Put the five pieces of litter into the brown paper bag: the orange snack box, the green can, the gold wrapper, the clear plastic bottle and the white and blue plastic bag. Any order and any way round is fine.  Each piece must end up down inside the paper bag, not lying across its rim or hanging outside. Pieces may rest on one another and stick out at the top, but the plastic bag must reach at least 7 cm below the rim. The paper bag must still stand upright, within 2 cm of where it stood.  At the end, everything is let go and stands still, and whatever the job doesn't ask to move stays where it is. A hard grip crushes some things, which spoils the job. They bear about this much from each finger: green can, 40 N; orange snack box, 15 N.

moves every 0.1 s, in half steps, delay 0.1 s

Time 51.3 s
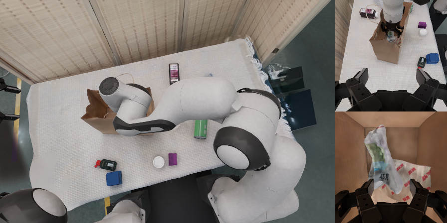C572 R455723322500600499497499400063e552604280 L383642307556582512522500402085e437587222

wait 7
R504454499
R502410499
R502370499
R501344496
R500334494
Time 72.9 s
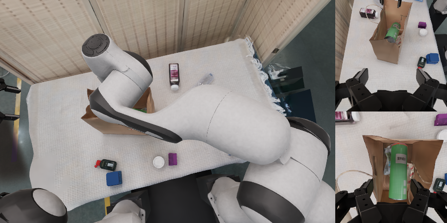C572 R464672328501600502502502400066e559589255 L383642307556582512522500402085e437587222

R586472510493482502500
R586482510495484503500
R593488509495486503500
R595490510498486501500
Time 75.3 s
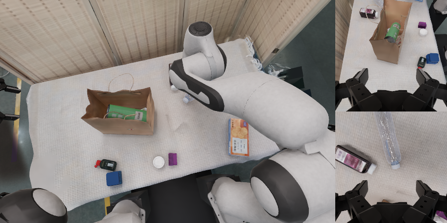C572 R530697357501600499554499416085e570587255 L383642307556582512522500402085e437587222

R549572541501482502500
R548570539500482502500
R549572541500484502500
R549572543500484500500
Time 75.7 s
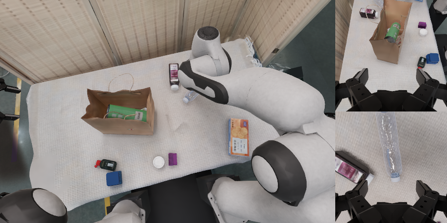C572 R538707362501600499561499421085e572590263 L383642307556582512522500402085e437587222

R545568542502484500500e510528556
R530550537501488502500e505522545
R524540535501490502500
R516532533502492500500
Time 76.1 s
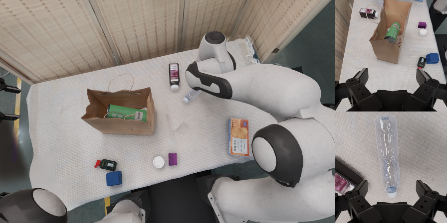C572 R546717366500600499567499426085e575593269 L383642307556582512522500402085e437587222

R512528532502492500500
R511526530502494499500
R510524527500494500500
R510520527
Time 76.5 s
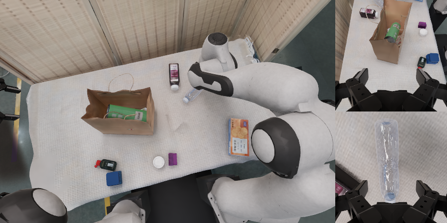C572 R549721368500600499570499428085e576595273 L383642307556582512522500402085e437587222

R508518527502496500500
R510518527
R510518525502496499500
R509516523
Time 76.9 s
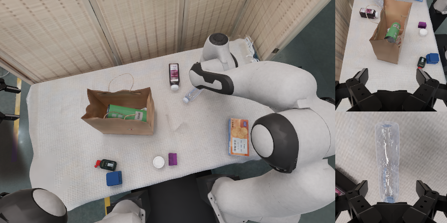C572 R550724370500600499571499430085e577596275 L383642307556582512522500402085e437587222

R505512520
R501508519
R499504518
R500502516
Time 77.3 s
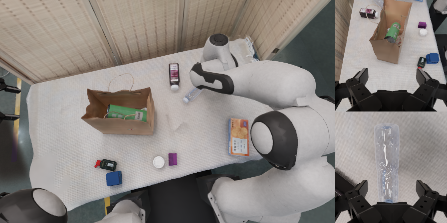C572 R551725370500600499572499430085e577597276 L383642307556582512522500402085e437587222

R500502516
R500502515
R498504510
R497504505
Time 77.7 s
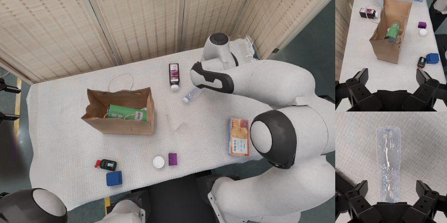C572 R551725372500600500572499430085e577597277 L383642307556582512522500402085e437587222

hold
hold
hold
R502496499
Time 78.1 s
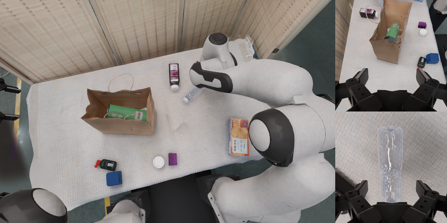C572 R551726372500600500572499431085e577598278 L383642307556582512522500402085e437587222

R502496499
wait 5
R505526503
R508556508
R510578511
R504592509
R498594508
R494586507
